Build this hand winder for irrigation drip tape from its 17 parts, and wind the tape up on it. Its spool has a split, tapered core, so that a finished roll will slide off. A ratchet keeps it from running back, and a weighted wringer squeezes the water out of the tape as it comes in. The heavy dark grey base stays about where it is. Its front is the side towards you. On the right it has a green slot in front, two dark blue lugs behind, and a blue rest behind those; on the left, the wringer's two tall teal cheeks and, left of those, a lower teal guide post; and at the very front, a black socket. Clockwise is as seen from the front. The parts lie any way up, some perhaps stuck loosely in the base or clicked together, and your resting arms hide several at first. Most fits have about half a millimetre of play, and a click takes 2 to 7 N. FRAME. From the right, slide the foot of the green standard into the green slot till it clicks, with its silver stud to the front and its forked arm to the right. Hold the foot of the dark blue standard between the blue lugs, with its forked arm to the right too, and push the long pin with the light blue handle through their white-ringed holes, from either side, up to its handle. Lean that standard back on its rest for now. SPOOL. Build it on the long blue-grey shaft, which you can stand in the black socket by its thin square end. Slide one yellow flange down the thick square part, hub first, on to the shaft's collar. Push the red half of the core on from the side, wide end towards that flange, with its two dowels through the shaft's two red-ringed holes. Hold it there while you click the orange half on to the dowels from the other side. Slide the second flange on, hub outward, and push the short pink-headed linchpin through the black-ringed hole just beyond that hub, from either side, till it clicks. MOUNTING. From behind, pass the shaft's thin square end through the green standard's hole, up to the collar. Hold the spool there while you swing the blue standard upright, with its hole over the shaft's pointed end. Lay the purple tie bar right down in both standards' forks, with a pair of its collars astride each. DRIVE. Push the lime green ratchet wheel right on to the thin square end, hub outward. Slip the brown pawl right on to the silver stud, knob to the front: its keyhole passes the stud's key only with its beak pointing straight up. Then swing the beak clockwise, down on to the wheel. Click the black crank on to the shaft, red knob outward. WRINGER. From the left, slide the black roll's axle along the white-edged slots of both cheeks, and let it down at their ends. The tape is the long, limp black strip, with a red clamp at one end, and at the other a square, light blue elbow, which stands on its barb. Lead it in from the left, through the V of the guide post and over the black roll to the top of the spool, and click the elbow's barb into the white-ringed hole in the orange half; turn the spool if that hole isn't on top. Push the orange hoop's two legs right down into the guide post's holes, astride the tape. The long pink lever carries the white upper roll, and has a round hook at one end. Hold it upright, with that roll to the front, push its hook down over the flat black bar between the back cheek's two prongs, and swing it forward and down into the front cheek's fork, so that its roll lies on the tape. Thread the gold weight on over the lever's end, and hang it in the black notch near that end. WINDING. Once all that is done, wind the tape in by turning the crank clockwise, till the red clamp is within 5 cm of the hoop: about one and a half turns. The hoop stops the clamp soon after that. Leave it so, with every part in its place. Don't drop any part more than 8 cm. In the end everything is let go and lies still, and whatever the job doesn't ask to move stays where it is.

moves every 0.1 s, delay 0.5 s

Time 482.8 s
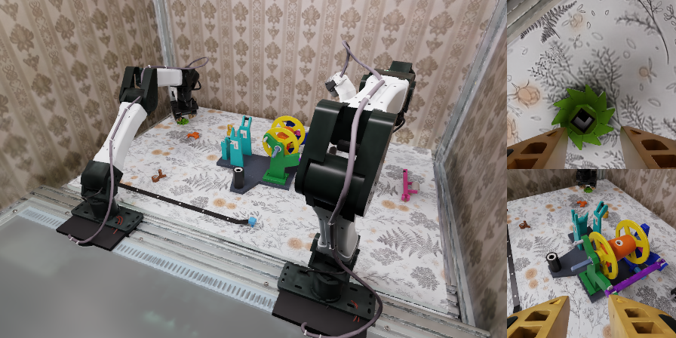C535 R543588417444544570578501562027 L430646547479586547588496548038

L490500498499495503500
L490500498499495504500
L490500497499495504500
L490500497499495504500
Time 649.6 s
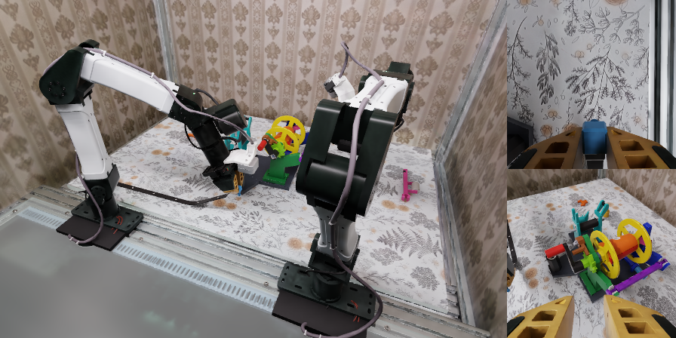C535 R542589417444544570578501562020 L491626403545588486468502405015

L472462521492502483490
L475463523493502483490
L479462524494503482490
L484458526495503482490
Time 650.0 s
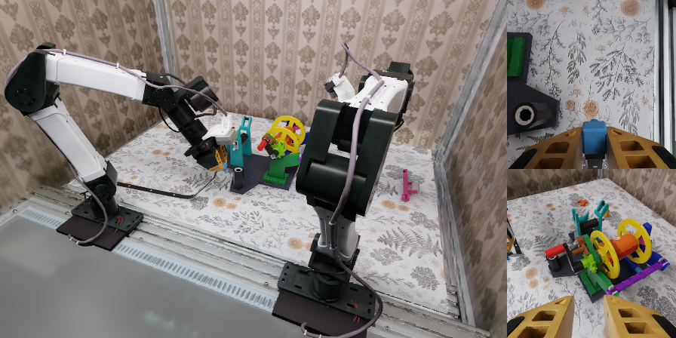C535 R542589417444544570578501562020 L481615414560579486475501403015

L488452529496504480490
L492450531497504480490
L492453532496503480490
L492457528496503482490
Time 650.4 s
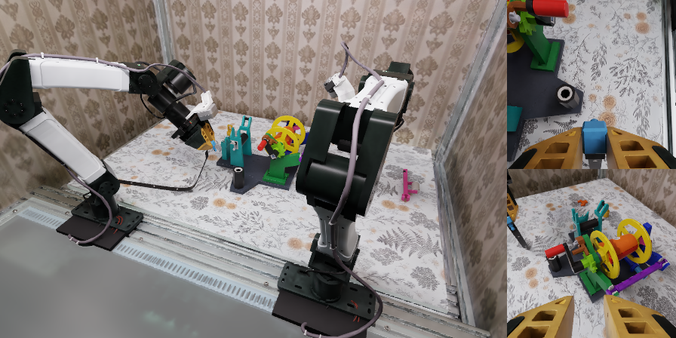C535 R542589417444544570578501562021 L473607426572568486482499402015

L493457527497503482490
L495462518497503485490
L497465520499503486490
L498467524500502487490
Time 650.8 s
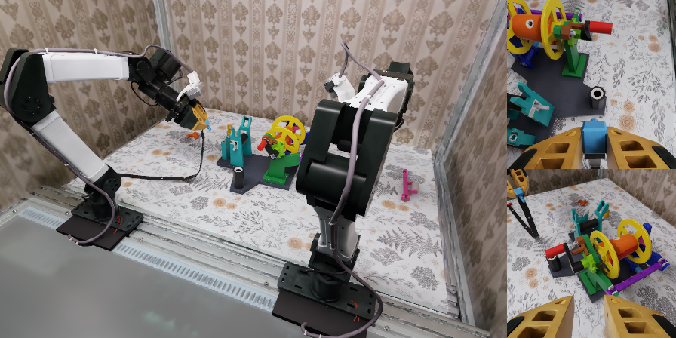C535 R542589417444544570578501562021 L469598440582557487486498401015

L498468527500501488490
L502474531500501490490
L506479532499501492490
L507482526499502493490
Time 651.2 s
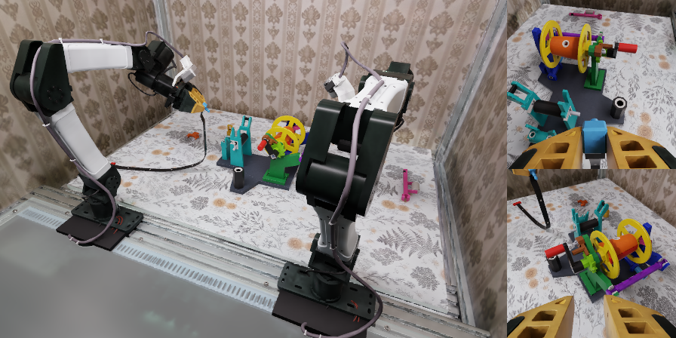C535 R542589417444544570578501562021 L467591452588546488488498401015

L511486526499502494490
L515487525500503494490
L516487523501504494490
L519488514501505494490
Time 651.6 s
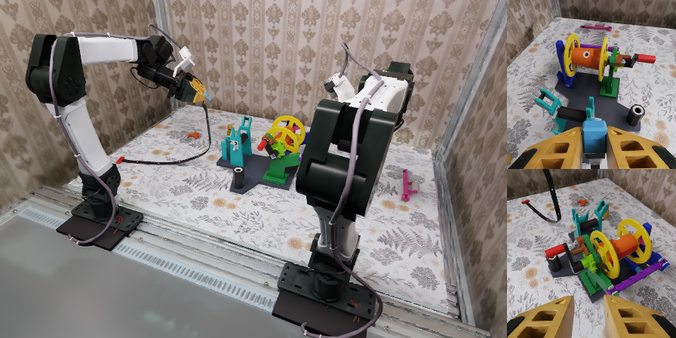C535 R542589417444544570578501562021 L467588463591540490489499401015

L521488505501506494490
L523486499502507494490
L518484498502506494490
L514485498501505494490
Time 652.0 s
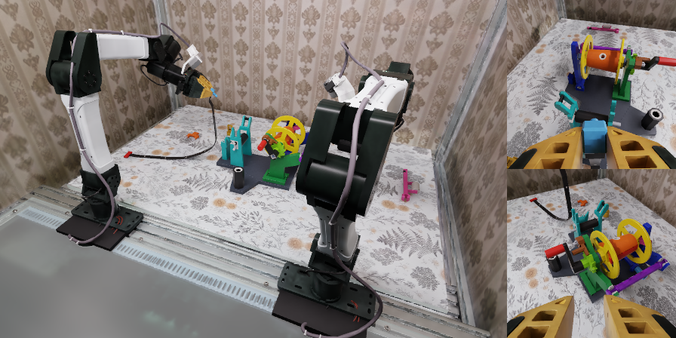C535 R542589417444544570578501562021 L471589473591540489489497401015

L512485498501505494490
L513485497500505494490
L513485496500505494490
L510484496500504494490
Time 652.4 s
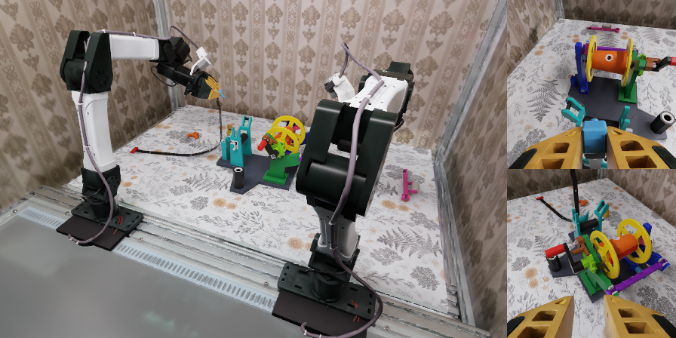C535 R542589417444544570578501562021 L477592477591540485485497401015

L509485496500504495490
L509485495499504495490
L509486495499504495490
L507485495499504495490
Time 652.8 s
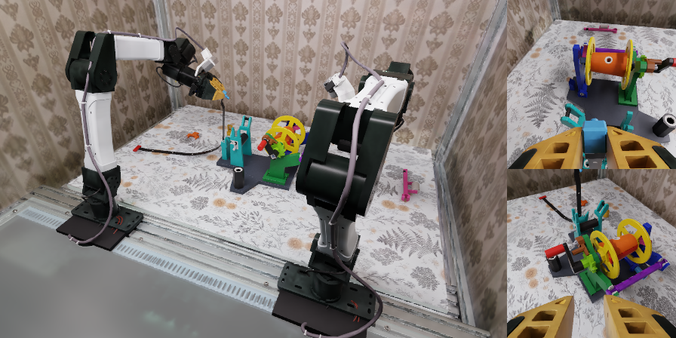C535 R542589417444544570578501562021 L480593477590539483482497402015

L505484496499503495490
L504484497499503495490
L503484496499503495490
L503484496499503495490
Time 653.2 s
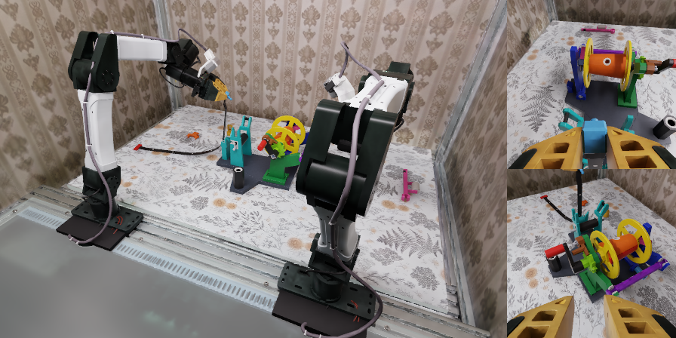C535 R542589417444544570578501562021 L482593476590539481480498402015

L503484496499502495490
L502486496499502496490
L501491496499502497490
L500493497
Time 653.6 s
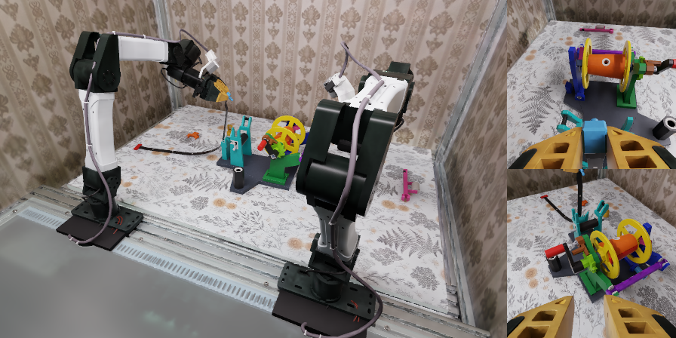C535 R542589417444544570578501562021 L482594476590539480480497402015

L500497498
hold
hold
hold
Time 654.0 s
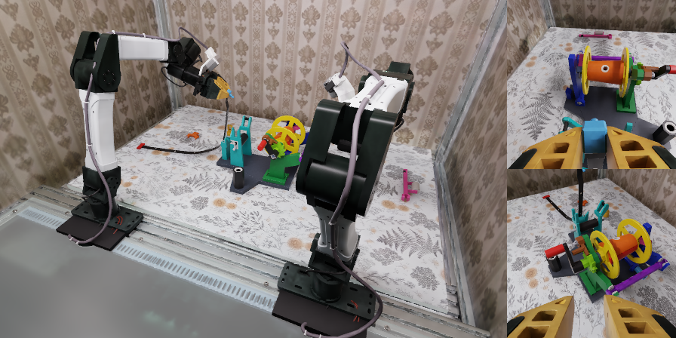C535 R542589417444544570578501562021 L483591476591536479478499403015

L505503498500500502490
L511506498500501504490
L520510494500502506490
L525515493500502508490
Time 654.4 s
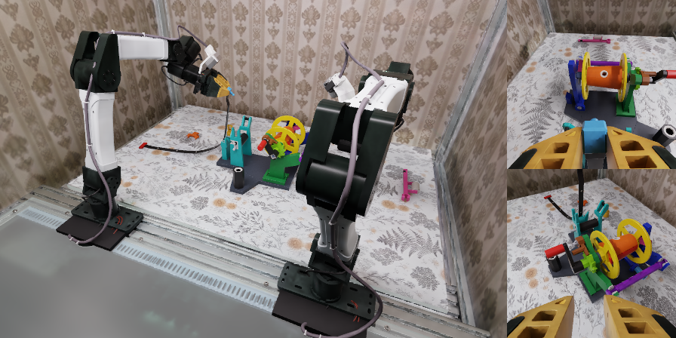C535 R542589417444544570578501562021 L484589476591534478477499403015

L529523491500502512490
L533527492501501515490
L524524498501499513490
L524525498503498516490
L525526498504497519490
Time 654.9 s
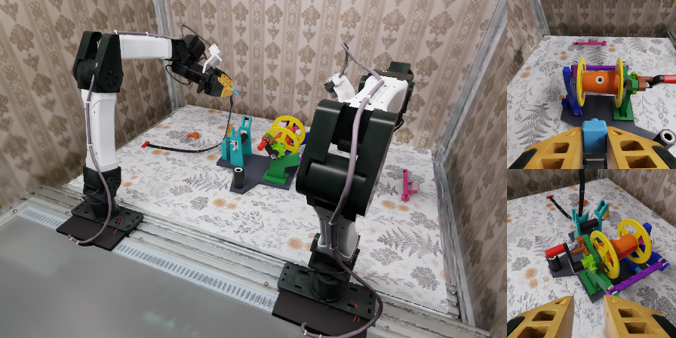C535 R542589417444544570578501562021 L488589473590535474472500404015

L520523500504496517490
L524525496504496517490
L523525498505495518490
L521523503505495516490
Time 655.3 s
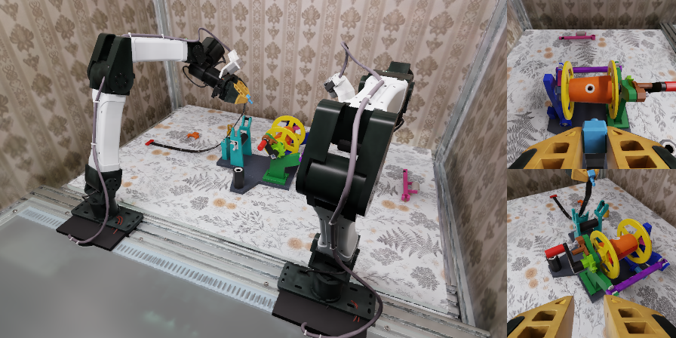C535 R542589417444544570578501562021 L499593468585542468466498406015

L520524502505495514490
L514525504505494513490
L512524507505494511490
L509520508505495509490
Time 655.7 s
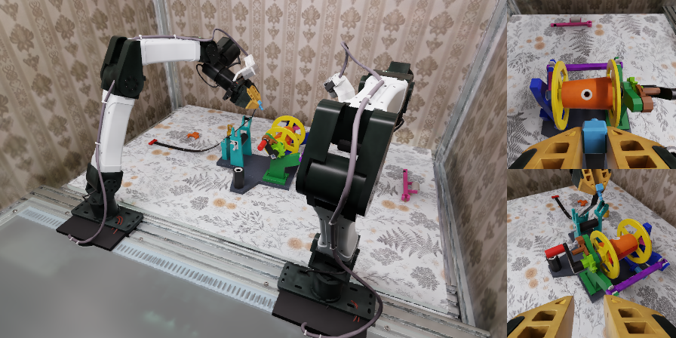C535 R542589417444544570578501562021 L508595464579553468464497407015

L507519509504495508490
L505519509504495507490
L504519508504495506490
L504519507503496506490
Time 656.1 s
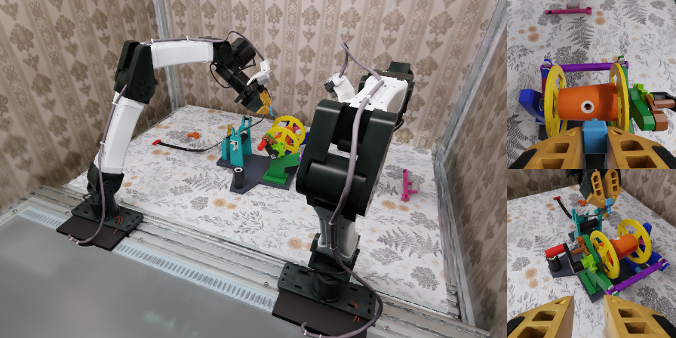C535 R542589417444544570578501562021 L515599461573561470464497407015

L504518508503496506490
L504519507503496506490
L504518506503497506490
L502515506503497505490
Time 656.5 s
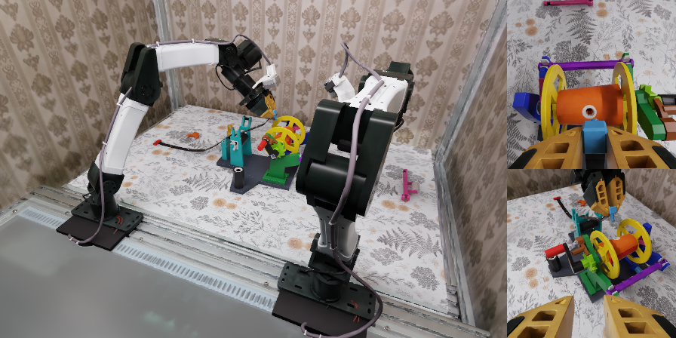C535 R542589417444544570578501562021 L518601461571564471464498407015

L501513507502496504490
L500512509502496504490
L500512509502496504490
L500512509503496504490
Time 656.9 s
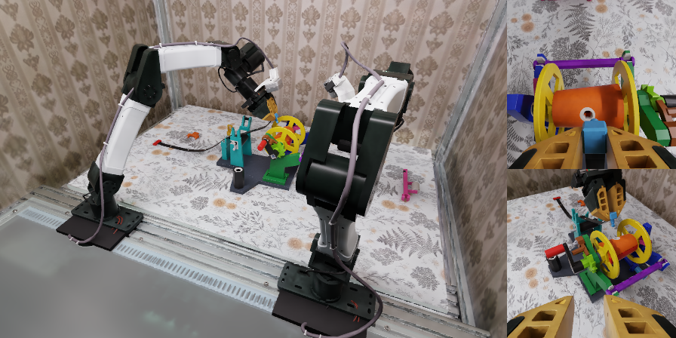C535 R542589417444544570578501562021 L519603460569566471464497407015

L500512509503496504490
L500511508502497503490
L500509506502498502490
L501506504
L501502503
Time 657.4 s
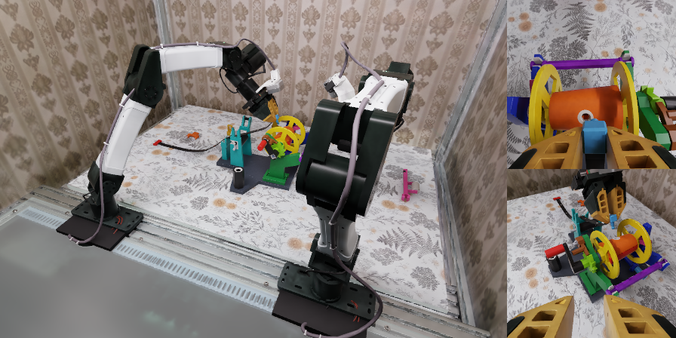C535 R542589417444544570578501562021 L520604459569567471464497407015

L501501502
hold
hold
hold
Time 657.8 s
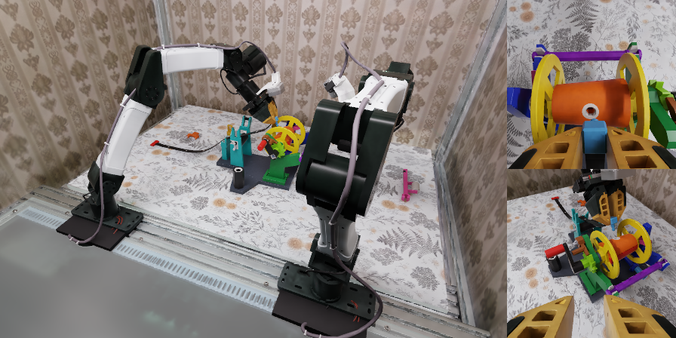C535 R542589417444544570578501562021 L519606461567569474466497406015

hold
hold
hold
hold
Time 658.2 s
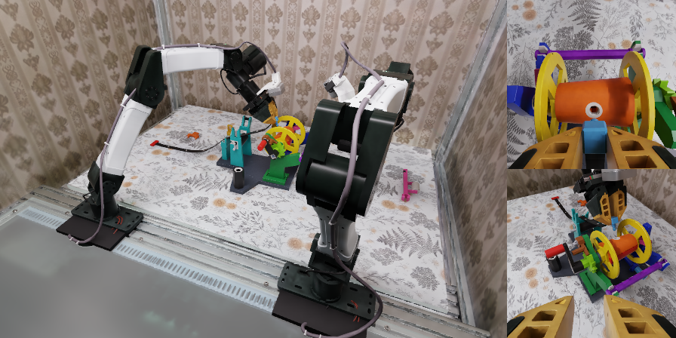C535 R542589417444544570578501562021 L519607461567570475467498406015

hold
L501499498499501498490
L503499498499501497490
L504501498499501497490
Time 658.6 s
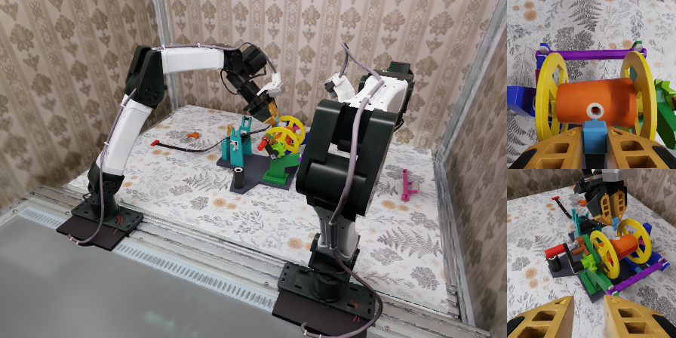C535 R542589417444544570578501562021 L520607462567570475467498406015

L504500498499501497490
L503499498499501497490
L504498498499501497490
L505497497499501497490
L505496497499501497490
L505497497499501497490
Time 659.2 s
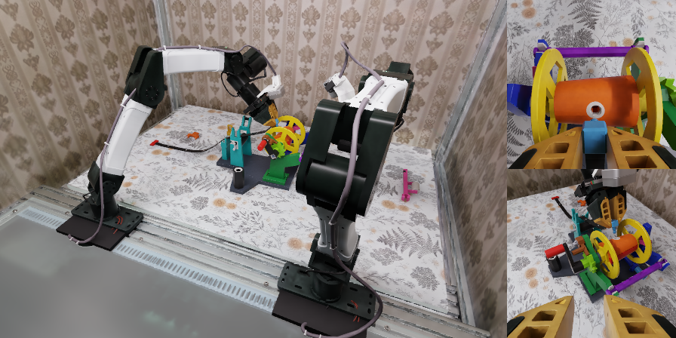C535 R542589417444544570578501562021 L520609462567570475467498406015

L506498496499501497490
L506499496499501497490
L506499495499501498490
L505499494498502498490
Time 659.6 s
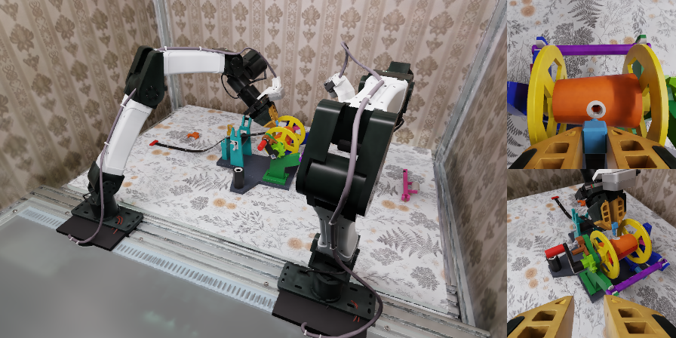C535 R542589417444544570578501562021 L520610462567570475467498406015

L504498494
L504498495
L504497495
L504497495
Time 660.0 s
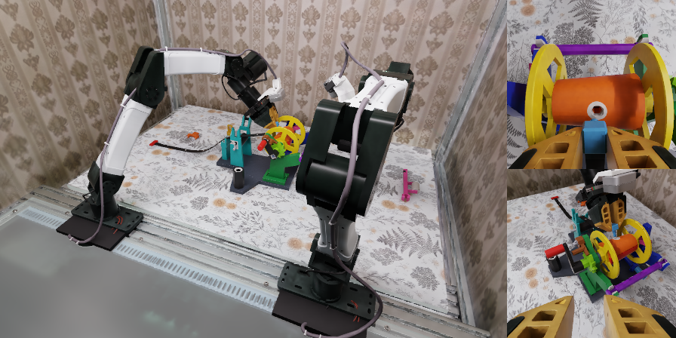C535 R542589417444544570578501562021 L520611462568569475467498405015

L504497495
L504497495
L503497495
L503497496
L503498496
L502498496
L500500500500500500490
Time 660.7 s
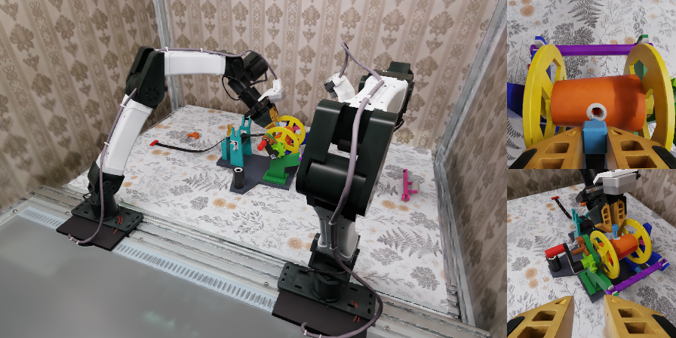C535 R542589417444544570578501562021 L521611461568569475467498406015

hold
hold
hold
L499498500
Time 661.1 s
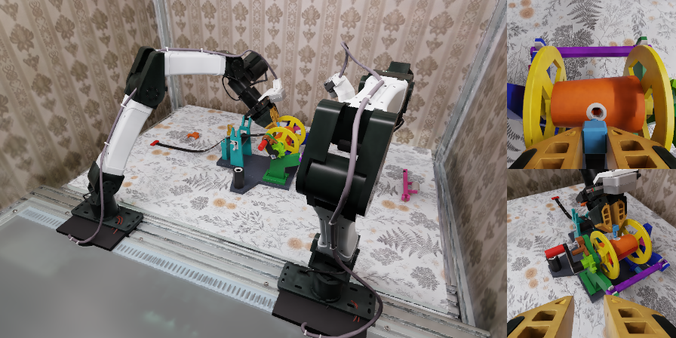C535 R542589417444544570578501562021 L521611461568568474467497406015

L498495500
L496492500
L495493501
L494495502500499502490
L494495503501499503490
L495495503502499504490
L495495502502499504490
L495496501503499505490
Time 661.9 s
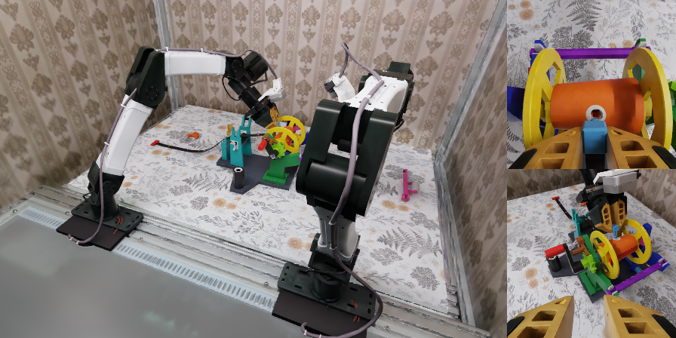C535 R542589417444544570578501562021 L521611461568568473466497406015

L494497502503499505490
L494497504504499505490
L493498505504498506490
L493498505505498506490
